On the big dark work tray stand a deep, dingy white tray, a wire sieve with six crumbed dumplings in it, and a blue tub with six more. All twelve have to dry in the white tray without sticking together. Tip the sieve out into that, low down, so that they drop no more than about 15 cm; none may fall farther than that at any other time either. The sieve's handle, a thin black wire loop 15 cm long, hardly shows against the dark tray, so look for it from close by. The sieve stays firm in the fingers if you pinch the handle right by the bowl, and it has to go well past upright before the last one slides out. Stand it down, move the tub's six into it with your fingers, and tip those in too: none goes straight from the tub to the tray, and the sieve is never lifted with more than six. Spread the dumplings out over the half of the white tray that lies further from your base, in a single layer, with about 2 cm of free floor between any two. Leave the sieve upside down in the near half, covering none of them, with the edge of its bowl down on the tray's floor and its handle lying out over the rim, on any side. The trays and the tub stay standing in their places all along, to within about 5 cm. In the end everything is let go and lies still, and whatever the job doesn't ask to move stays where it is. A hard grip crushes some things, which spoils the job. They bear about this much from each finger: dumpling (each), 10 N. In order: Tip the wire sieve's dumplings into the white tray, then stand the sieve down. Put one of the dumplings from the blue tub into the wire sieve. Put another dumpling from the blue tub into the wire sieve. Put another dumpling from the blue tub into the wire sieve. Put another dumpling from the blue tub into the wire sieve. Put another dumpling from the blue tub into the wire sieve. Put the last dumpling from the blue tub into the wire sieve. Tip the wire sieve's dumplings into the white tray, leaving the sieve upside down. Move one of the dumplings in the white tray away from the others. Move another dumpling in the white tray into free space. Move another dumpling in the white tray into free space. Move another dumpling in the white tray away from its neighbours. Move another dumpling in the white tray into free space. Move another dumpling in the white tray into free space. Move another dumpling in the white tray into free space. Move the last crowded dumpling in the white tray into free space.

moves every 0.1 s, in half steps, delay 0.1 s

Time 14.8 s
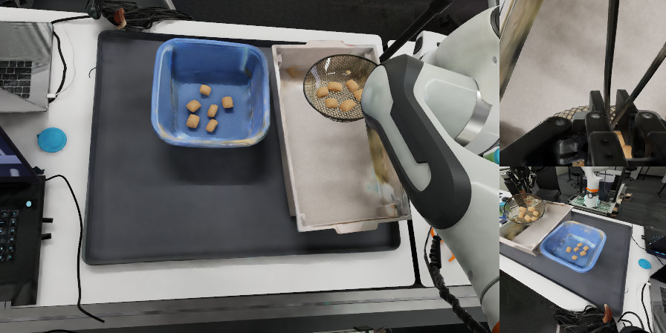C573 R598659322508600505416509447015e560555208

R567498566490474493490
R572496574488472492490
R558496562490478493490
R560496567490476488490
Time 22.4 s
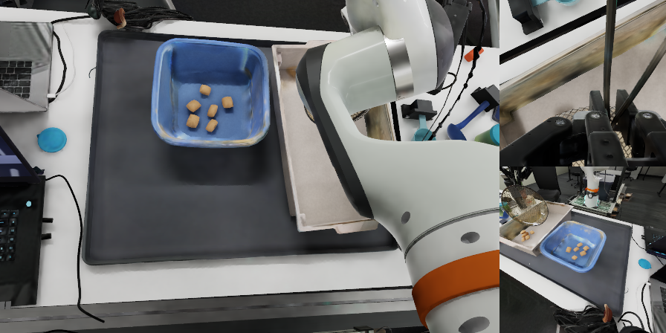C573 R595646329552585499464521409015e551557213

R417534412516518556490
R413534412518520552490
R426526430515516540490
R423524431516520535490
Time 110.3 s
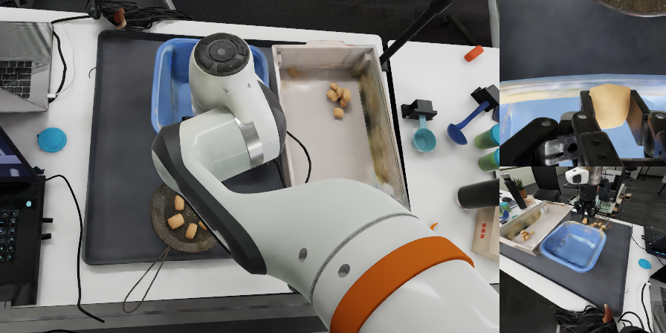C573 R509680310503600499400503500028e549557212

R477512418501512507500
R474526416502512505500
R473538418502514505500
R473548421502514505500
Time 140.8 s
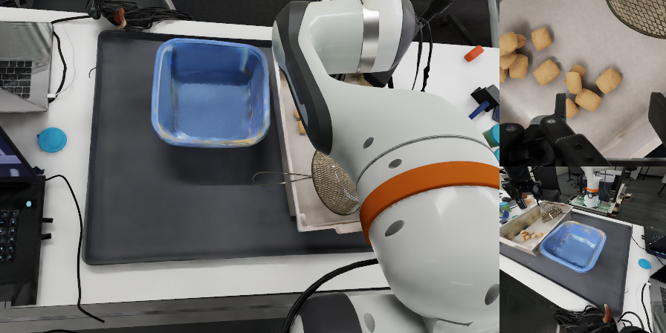C573 R575663339526596490444506417060e548567229

R503494538495506513500
R500496531495504513500
R497496528494502512500
R492498523494502512500
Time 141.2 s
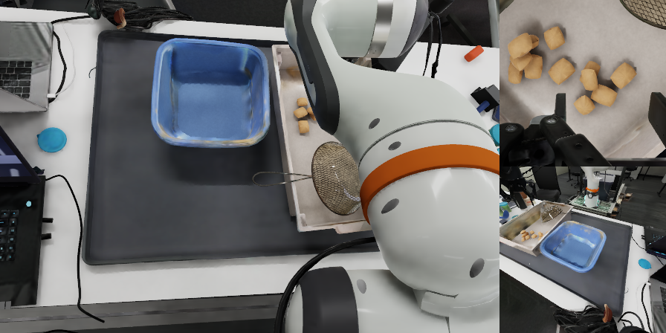C573 R578662344523597489439505421060e549571233

R491498522494502512500
R491500522495502513500
R490500520495500513500
R488502514494498511500
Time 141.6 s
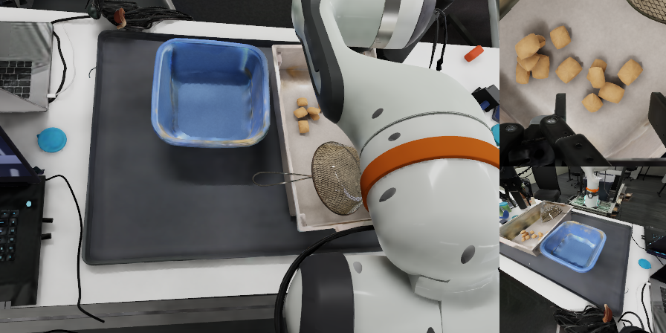C573 R580661346521597488437505423060e550573236

R484502510494496511500
R478502507494496511500
R478502504494496511500
R478502502494496511500
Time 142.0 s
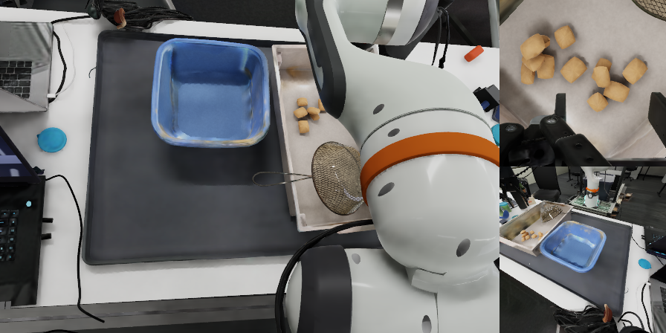C573 R581661347521597488436505423060e550574237

R478502502494496511500
R483502502495496509500
R489502503497496505500
R496502503
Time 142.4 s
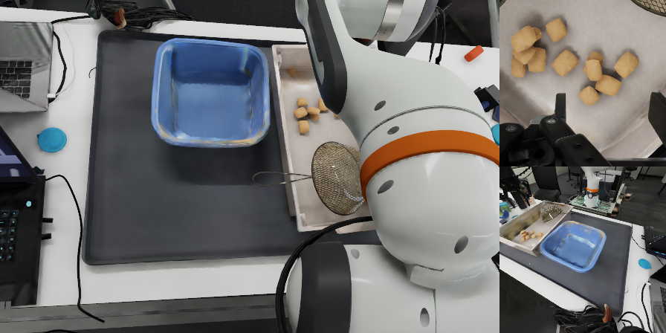C573 R578661347517598487437501423060e550575238

hold
hold
hold
hold
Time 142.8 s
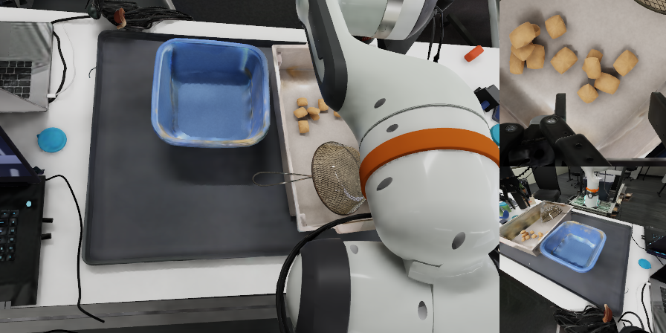C573 R578661348516598486438500422060e551576239

hold
R516522504500494504485
R534546509503486508485
R551568515502480513489
R560582522504476513500
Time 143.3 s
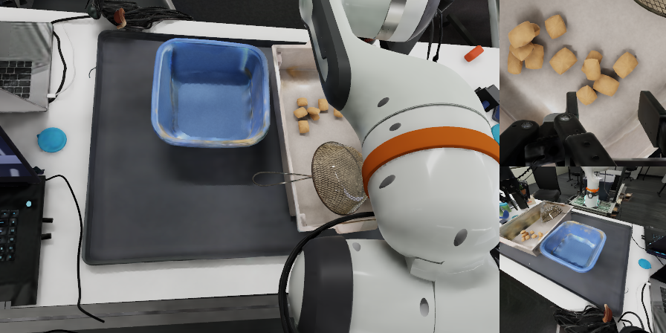C573 R580663348515598486441497420046e552577240

R562588523506476514500
R559588526507474513500
R538562522507482508500
R536558526507482508500
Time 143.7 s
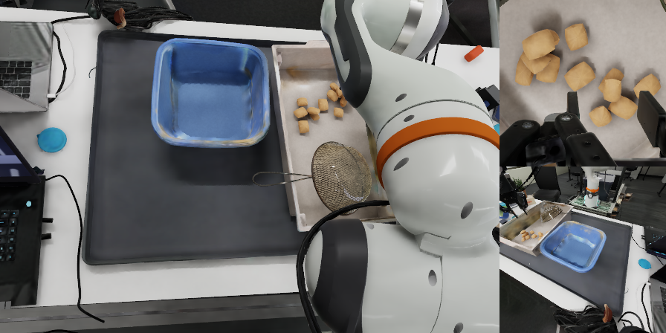C573 R589676349508599488451493413046e557582243

R537560528506480510500
R542564531508478511500
R539556529507482508500
R537552528508484506500
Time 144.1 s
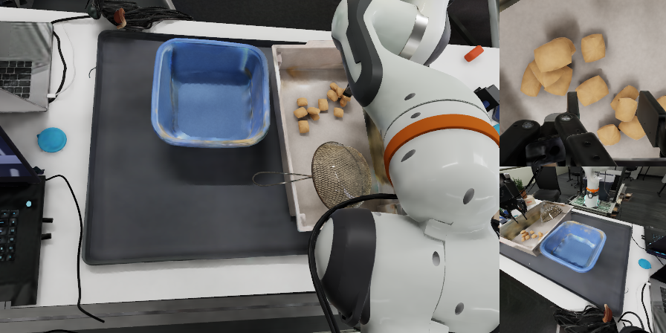C573 R595684351504599489459491409046e562586246

R530544529506486505500
R524538528506486505500
R520534526507488504500
R519530524507490504500
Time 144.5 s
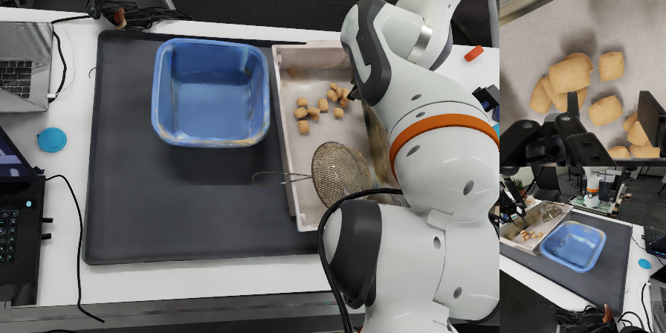C573 R600690352500599490466490406046e566591249

R516526522506492501500
R514522521506492501500
R512520520506494501500
R512520520506494501500
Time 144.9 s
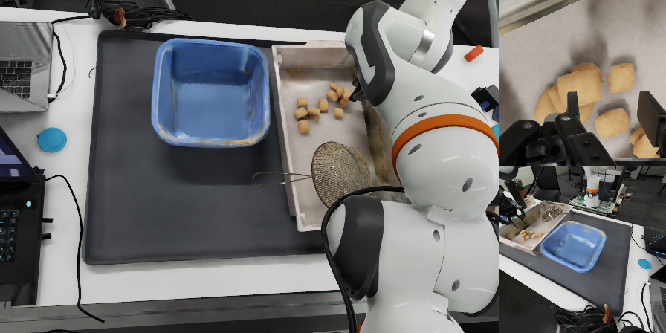C573 R602694353499600490470490405046e568594250

R512520520506494501500
R509516518506496501500
R505512516506498501500
R502508517
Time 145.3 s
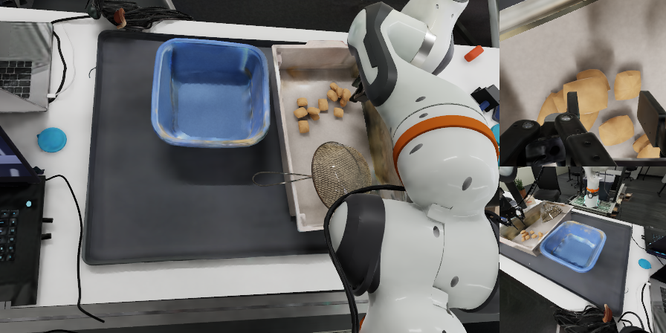C573 R603696354498600491472490404046e569596250

R501504516
R502504514
R500504513
R502504510
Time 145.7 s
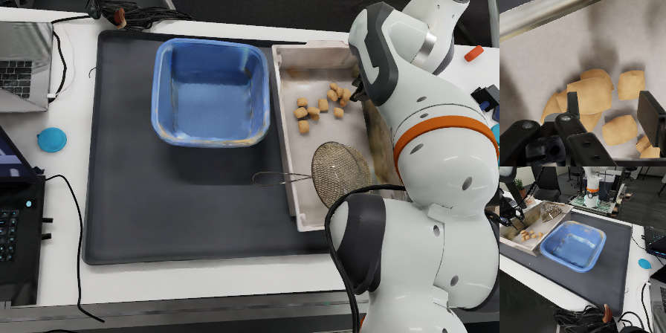C573 R604696355497600492472491404046e570596251

R501504507
R501502503
hold
hold
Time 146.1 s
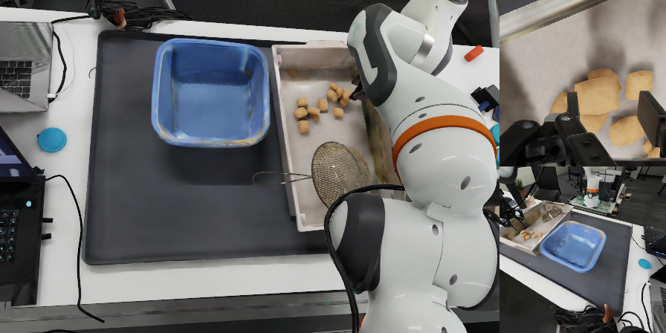C573 R604696356498600493472493404046e570596251

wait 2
R500514500498496499500
R500526500498494499500
R502534501498492499500
R504530502501494498500
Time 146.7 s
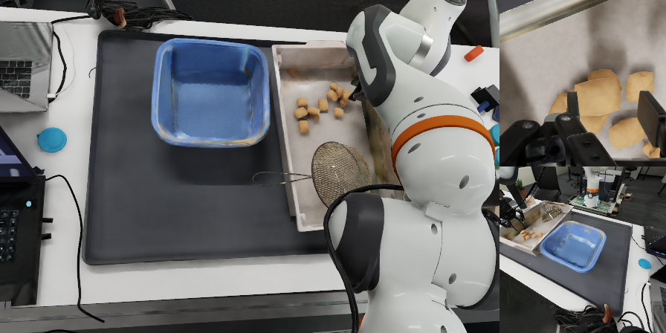C573 R603698356498600493474492404046e570597251

R505526503
R506520501
R503518499
R504518497
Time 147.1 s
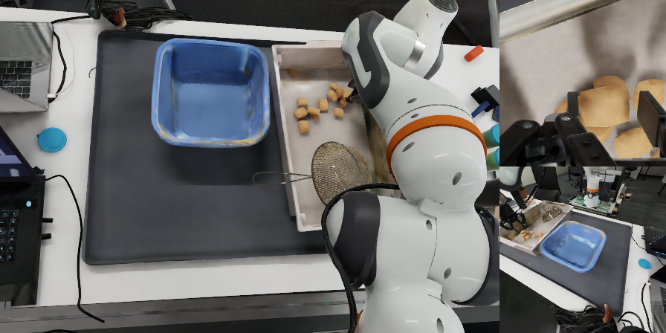C573 R604702356498600493476493403046e570599252

R504518497
R504518497
R502514496
R502510496
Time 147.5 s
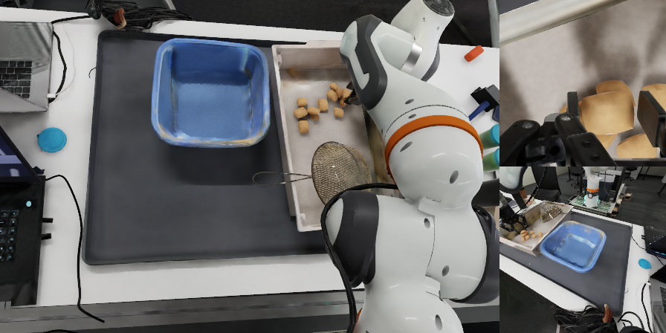C573 R604705356498600493476493403046e570600252

R502506496
R502502496
R502502496
R502502496
R502502496
R502502496
R502502496
R502500496
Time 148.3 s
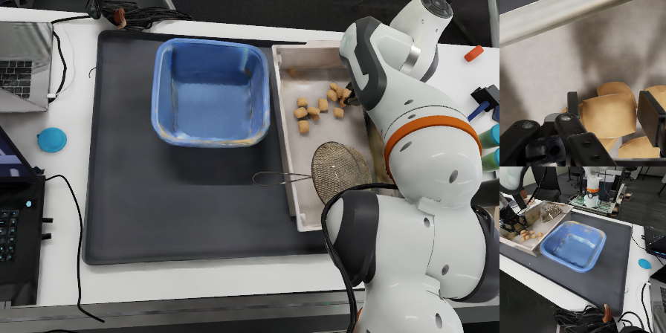C573 R604706356498600494476493403046e570600253

hold
hold
hold
hold
hold
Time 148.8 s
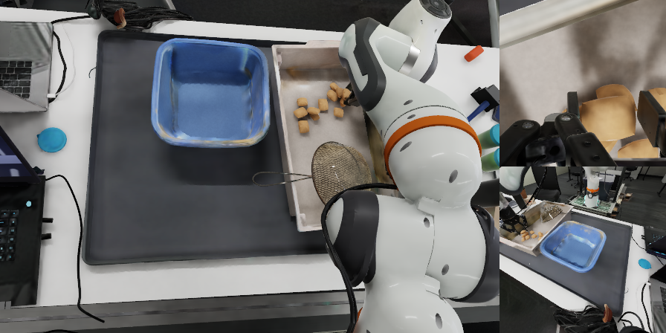C573 R604706356498600493476493403046e570600253

R500498500500500500490
R500498500500500500490
R500498500500500500493
hold
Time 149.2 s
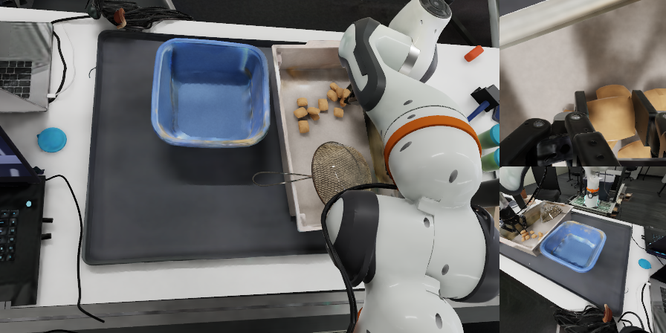C573 R604706356499600493476493403036e570600252

R510474480499500493500
R519450460498500486500
R530452434499500477500
R533460411500502470500
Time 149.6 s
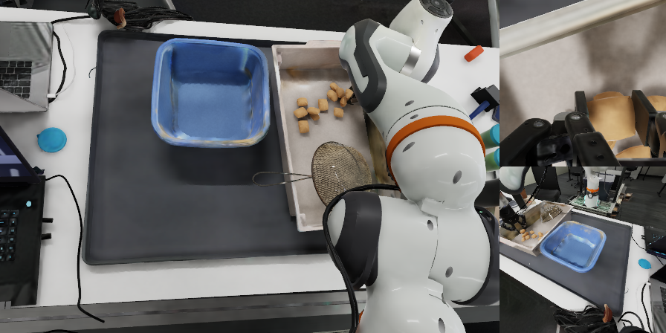C573 R606704355503600494478494403036e570598251

R533474398500504466500
R528494393499504468500
R523506399499506472500
R516508418499506479500
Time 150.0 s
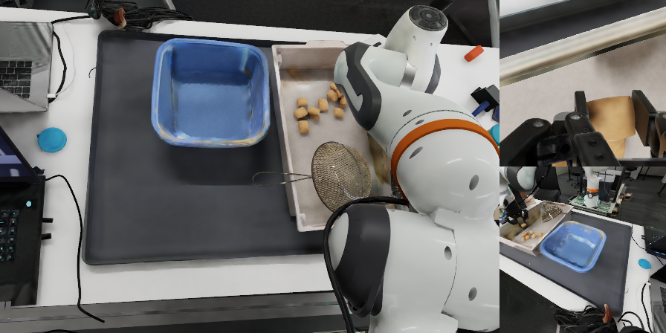C573 R612701344518598494479498402036e565587246

R511516440501506485500
R509518462501506489500
R508520475502506492500
R508512484501508494500
